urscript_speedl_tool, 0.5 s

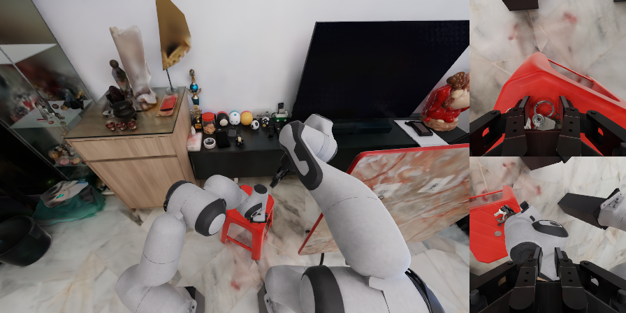R 176 644 456, -39 90 -19, -57 -39 -72, 18. L 130 1079 474, 0 100 -7, -100 0 3, 37. Camera 1101, 0 72 69, 100 0 0

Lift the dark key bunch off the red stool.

speedl(in_tool([0.000, 0.000, 0.000, 0.00, 0.00, 0.00]), a=5) # right
rq_move(201) # right
speedl(in_tool([0.000, 0.002, 0.002, 0.00, 0.01, 0.01]), a=5) # left
rq_move(255) # left
